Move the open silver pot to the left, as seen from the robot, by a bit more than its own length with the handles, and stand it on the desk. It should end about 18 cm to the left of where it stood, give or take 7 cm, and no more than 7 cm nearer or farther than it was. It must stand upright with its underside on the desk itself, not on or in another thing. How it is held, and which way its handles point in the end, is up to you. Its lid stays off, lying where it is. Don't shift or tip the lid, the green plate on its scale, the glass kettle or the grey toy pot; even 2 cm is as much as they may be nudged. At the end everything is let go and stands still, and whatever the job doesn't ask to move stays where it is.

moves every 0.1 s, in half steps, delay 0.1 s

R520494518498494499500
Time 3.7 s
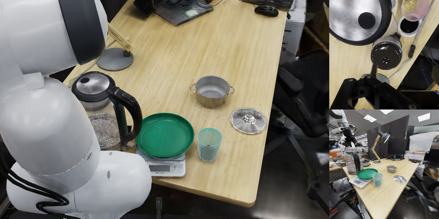C544 R435669471504596526400504500088e462568345

R541488536496490498500
R583486558494480499492
R619488572490474498492
R646498570486470498489
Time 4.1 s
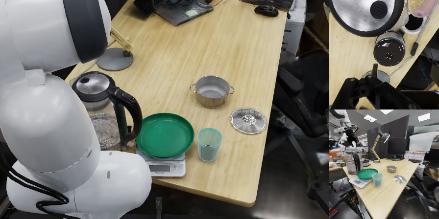C544 R441668475503596526400505494083e463568348

R656508563486468498495
R655520550486466498491
R652528539485466500500
R650536528485464500490
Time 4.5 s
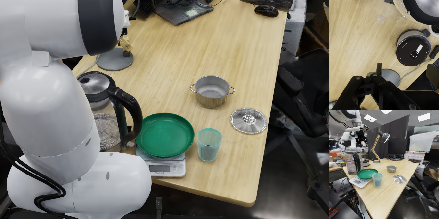C544 R465669484502598521402506479072e466568357

R650540523485464500500
R651546517485464500491
R650552514485466500495
R647558511487466500492
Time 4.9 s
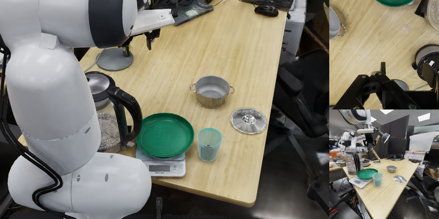C544 R489675486500599515408506462062e470569366

R646564508487466500495
R642572506487464500492
R640578503487464500500
R633588502487466500500
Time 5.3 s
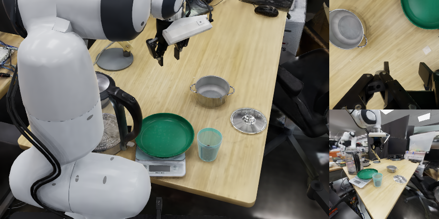C544 R511684486500600509415505447052e475573377

R629596502487466500500
R610598505489468499500
R593596508491472500500
R566578510495478502500
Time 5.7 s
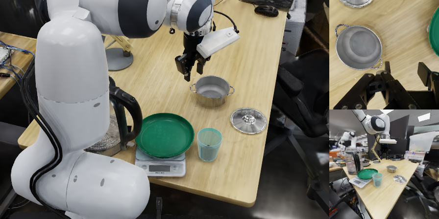C544 R530698484500600502425501434051e481578388

R546562515497482501500
R528536515500488500500
R516516514502494501500
R508502512
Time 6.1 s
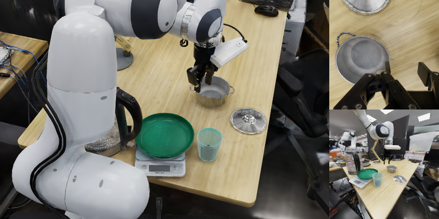C544 R536707484500600498431499428051e485583395

R507498510
R506498507
R505498504
R503500503
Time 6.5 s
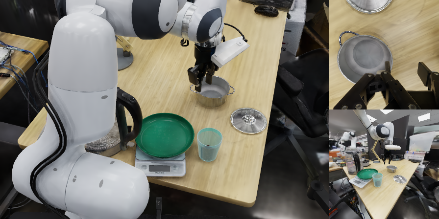C544 R537708485500600498431499427051e485584396

hold
hold
hold
hold
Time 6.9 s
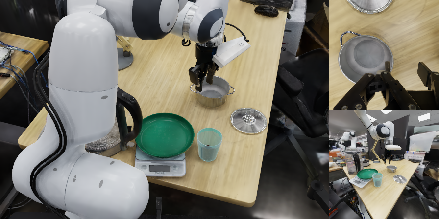C544 R537708486500600499432499427051e485584396

hold
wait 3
R499510513
R497520525
R496540529
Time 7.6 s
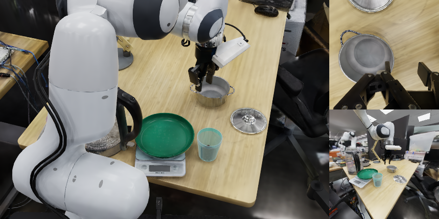C544 R537708487500600500432499427051e485585397

R496558527
R499570517
R501574512
R502566505
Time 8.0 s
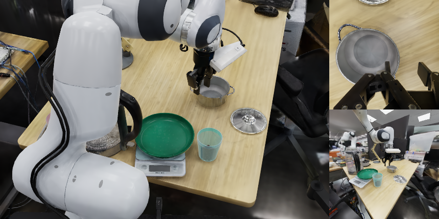C544 R536714490499600500432499427051e486588400

R502554505
R503538503500500500492
R503526503500500500492
R501514503500500500460
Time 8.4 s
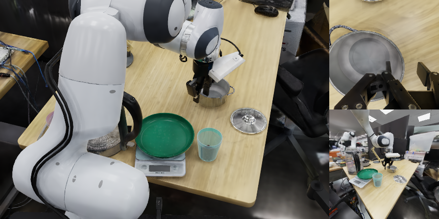C544 R536725490500600499432499427045e488592405

R501506503500500500460
R499502502500500500461
R499500502500500500471
R499500502500500500482
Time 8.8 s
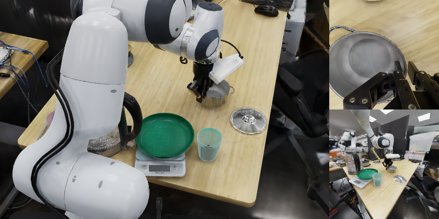C544 R537726490500600499432499427013e489593406

R498500499500500500492
R497502497500500500493
R495504496500500500493
R495504496500500500493
R497504497
R497504497
R497504497
R495504496
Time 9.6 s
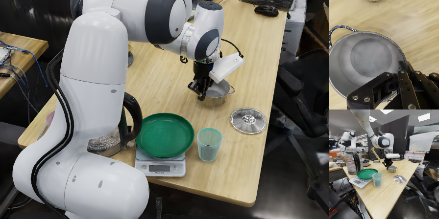C544 R537726491500600500432500427007e489593406

R496504494
R496502494
R495488496
R494472495
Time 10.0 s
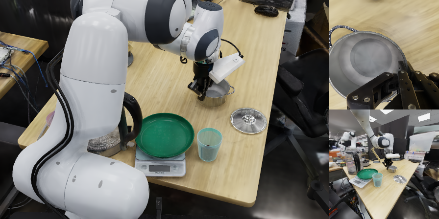C544 R537726491500600500432500427007e489593406

R476446500
R460422506
R427410515
R401406523
R380424526
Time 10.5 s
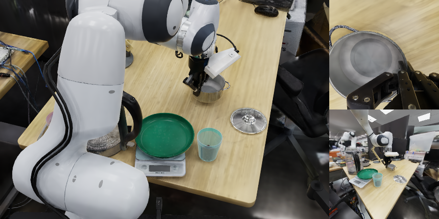C544 R531721494499600501432500426007e486591404

R372442525
R375464524495502496493
R380478522496502494493
R398490521496504494493
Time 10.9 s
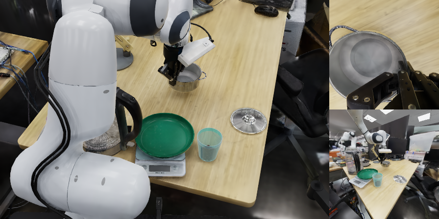C544 R512716499497600502433499426007e480588402

R414496520496504494493
R441500517497504492493
R464504516499502493493
R489500515500502491493
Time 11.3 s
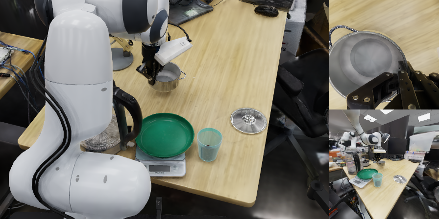C544 R494718502496600500433497426007e475588404

R507494514502502492493
R516488514502504492493
R517482515502504492493
R516480514502504492493
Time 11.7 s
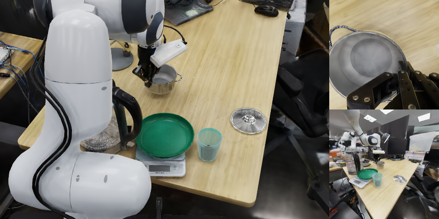C544 R491720502496600499433497426007e475589405

R516480514502502492493
R514482513502502492493
R511486509
R505490503
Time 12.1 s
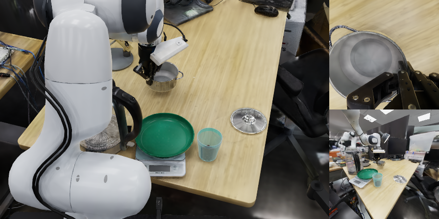C544 R493718503499600500432499427007e474589405

R501494498
R497498497
R498498495
R498498495
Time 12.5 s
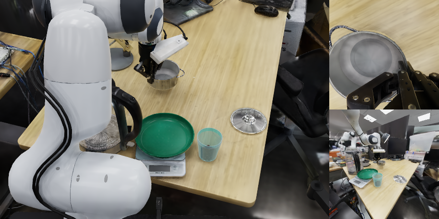C544 R494718504500600500432501427007e474589405

R500498496
R500498496
R500498496
R500498496
R500498496
R500500496
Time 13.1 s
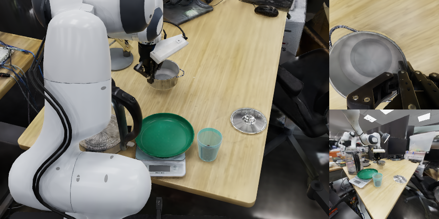C544 R494717504500600500432500427007e474589405

hold
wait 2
R501518498
R501534498
R500544500
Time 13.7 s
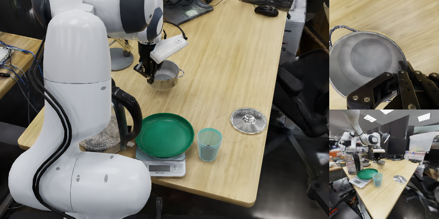C544 R493718503500600499431500427007e474589405

R500552504
R502550510
R502544514
R501532516
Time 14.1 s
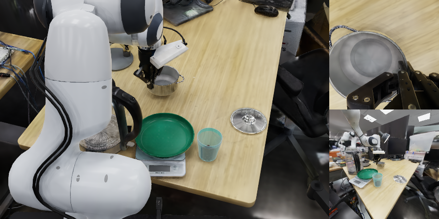C544 R493722502500600497431498427007e474590406

R501522518
R501516518
R501514518
R501514518
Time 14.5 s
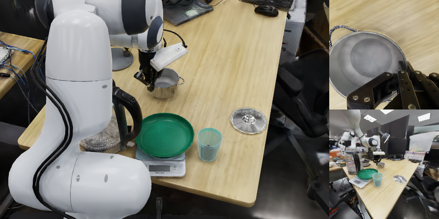C544 R493724501500600497431498427007e474591407

R499514517
R498514514
R498510510
R498506508
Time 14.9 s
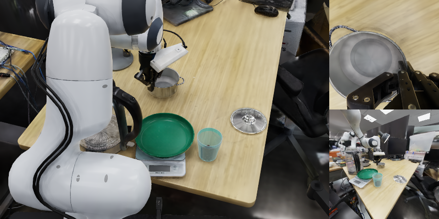C544 R494725503501600499432500427007e474592408

R498502504
hold
hold
hold
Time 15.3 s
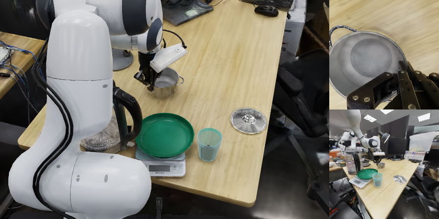C544 R493726504501600500432501427007e474592408

R500502500499500502533
R501500498499500502533
R501498498499500502531
R501494498499500502521
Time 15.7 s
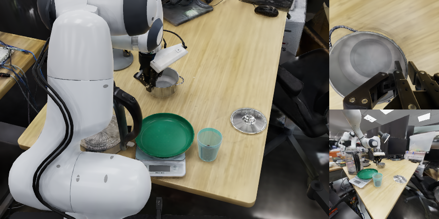C544 R494726504500600500431500427023e475593408

R498470499499500502511
R496450498
R495406496
R496368489
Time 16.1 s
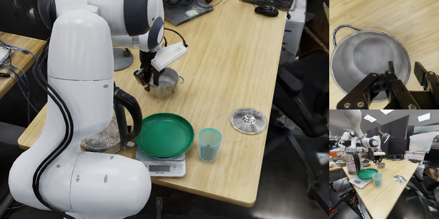C544 R494724505500600501431501427040e475592408

R496356485497498501540
R496362480497498501540
R497394477497498501540
R498424475496498498535
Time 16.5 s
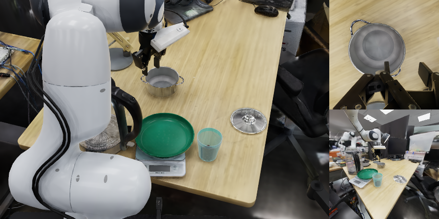C544 R494708507499600501431501427053e474587402

R499456478496498498526
R499478478495498497516
R498488479495498497507
R498490479
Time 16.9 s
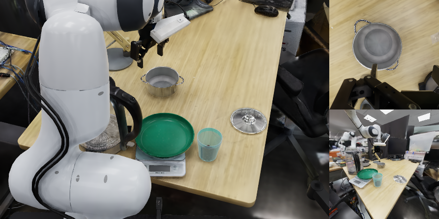C544 R494700506499600502431501427089e474584398

R499490482
R499490482
R499490484
R499490488
